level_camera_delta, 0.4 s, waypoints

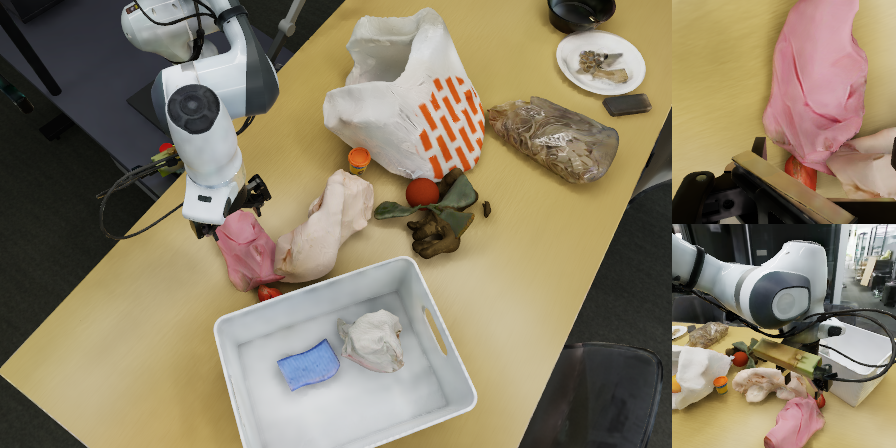R -187 859 434, -1 100 0, 83 1 56, 88. Camera 1012, 0 89 45, 100 0 0

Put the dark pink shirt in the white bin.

R494501511500500499501
